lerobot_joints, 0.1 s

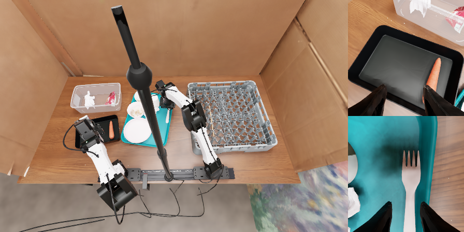R joints 31 139 118 -64 5 39, 438 -9 52, 15 -1 -99, -14 -99 -1, 28. L joints 38 48 34 -31 1 1, 218 407 175, 57 41 -71, 58 -81 0, 42. Camera -158 -20 1018, 48 -3 -88, -3 -100 1
{"right_j1.pos": 31.3, "right_j2.pos": 138.8, "right_j3.pos": 118.3, "right_j4.pos": -64.4, "right_j5.pos": 5.0, "right_j6.pos": 38.9, "right_grip.pos": 31, "left_j1.pos": 37.7, "left_j2.pos": 48.3, "left_j3.pos": 33.8, "left_j4.pos": -30.7, "left_j5.pos": 0.6, "left_j6.pos": 0.5, "left_grip.pos": 45}

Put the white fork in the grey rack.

{"right_j1.pos": 31.8, "right_j2.pos": 139.6, "right_j3.pos": 114.7, "right_j4.pos": -62.3, "right_j5.pos": 5.0, "right_j6.pos": 39.8, "right_grip.pos": 30, "left_j1.pos": 37.7, "left_j2.pos": 48.3, "left_j3.pos": 33.8, "left_j4.pos": -30.7, "left_j5.pos": 0.6, "left_j6.pos": 0.5, "left_grip.pos": 45}
